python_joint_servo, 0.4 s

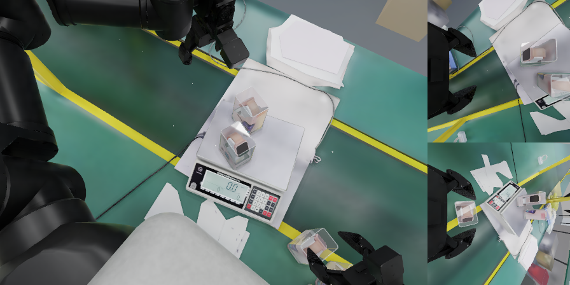R joints -8 -41 16 -131 6 53 72, 379 -127 173, 15 63 -76, 98 -22 1, 85. L joints -111 77 -113 -112 -10 31 -89, 430 447 273, 1 21 -98, -99 11 1, 84. Camera 154 34 884, 22 29 -93, 80 -61 0
right.servo_j([-0.133, -0.718, 0.273, -2.280, 0.113, 0.923, 1.264])
right.gripper.move(0.085)
left.servo_j([-1.940, 1.343, -1.975, -1.956, -0.174, 0.534, -1.549])
left.gripper.move(0.084)

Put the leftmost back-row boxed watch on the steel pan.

right.servo_j([0.034, -0.601, 0.204, -2.484, 0.195, 1.199, 1.075])
right.gripper.move(0.086)
left.gripper.move(0.083)
